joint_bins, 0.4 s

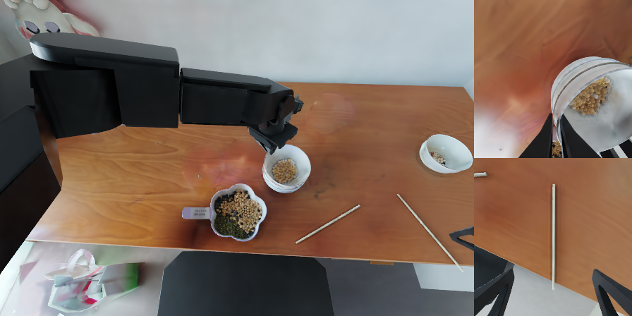R joints 40 47 -32 -104 -51 33 66, 302 -471 103, 25 11 -96, 40 -92 0, 84. L joints 68 -6 -101 82 89 30 -66, 506 -64 95, -10 -10 -99, -71 -69 14, 8. Torso joints 140. Base. Camera 216 24 567, 49 0 -87, -1 -100 0

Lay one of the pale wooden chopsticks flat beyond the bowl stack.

113 126 148 141 148 128 116 92 128 128 128 128 128 128 128 60 128 128 128 128
